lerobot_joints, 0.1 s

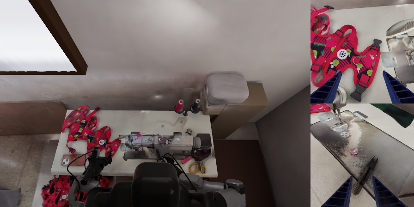R joints -19 -55 76 -126 31 41 -26, 260 -45 39, 61 56 -57, 71 -70 7, 38. L joints 41 40 10 -142 29 41 77, 284 331 126, 76 -6 -64, -9 -100 0, 80. Camera 64 -34 1297, 45 2 -89, 1 -100 -1
{"right_j1.pos": -18.5, "right_j2.pos": -55.0, "right_j3.pos": 75.9, "right_j4.pos": -126.2, "right_j5.pos": 30.6, "right_j6.pos": 40.8, "right_j7.pos": -26.3, "right_grip.pos": 36, "left_j1.pos": 41.3, "left_j2.pos": 39.5, "left_j3.pos": 10.1, "left_j4.pos": -142.2, "left_j5.pos": 29.2, "left_j6.pos": 40.6, "left_j7.pos": 76.8, "left_grip.pos": 77}

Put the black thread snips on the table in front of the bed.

{"right_j1.pos": -15.6, "right_j2.pos": -52.7, "right_j3.pos": 71.8, "right_j4.pos": -124.1, "right_j5.pos": 28.5, "right_j6.pos": 39.1, "right_j7.pos": -19.9, "right_grip.pos": 38, "left_j1.pos": 41.3, "left_j2.pos": 39.5, "left_j3.pos": 10.1, "left_j4.pos": -142.2, "left_j5.pos": 29.2, "left_j6.pos": 40.6, "left_j7.pos": 76.8, "left_grip.pos": 78}
